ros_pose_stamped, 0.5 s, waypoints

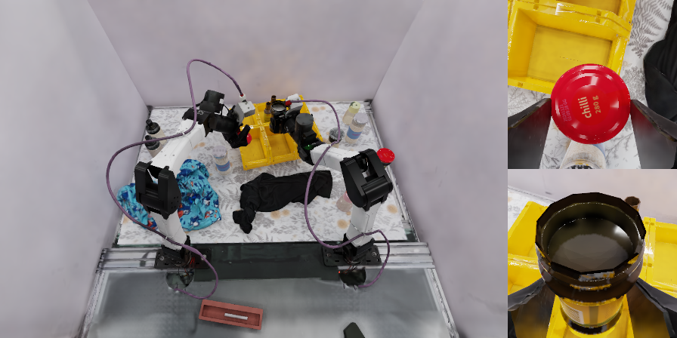R 510 -66 193, 90 42 -9, 42 -91 -2, 57. L 404 79 202, 32 -68 -66, -91 -42 0, 66. Camera -188 19 949, 51 2 -86, -1 -100 -3
right_pose: {position: {x: 0.5097, y: -0.0658, z: 0.1931}, orientation: {x: -0.720, y: -0.154, z: -0.659, w: 0.151}}
right_gripper: {position: 0.0570}
left_pose: {position: {x: 0.4041, y: 0.0787, z: 0.2023}, orientation: {x: 0.768, y: -0.489, z: 0.348, w: 0.222}}
left_gripper: {position: 0.0657}

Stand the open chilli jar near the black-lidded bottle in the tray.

right_pose: {position: {x: 0.5103, y: -0.0598, z: 0.1682}, orientation: {x: -0.727, y: -0.156, z: -0.651, w: 0.152}}
right_gripper: {position: 0.0160}
left_pose: {position: {x: 0.4040, y: 0.0793, z: 0.2008}, orientation: {x: 0.768, y: -0.489, z: 0.348, w: 0.223}}
left_gripper: {position: 0.0249}
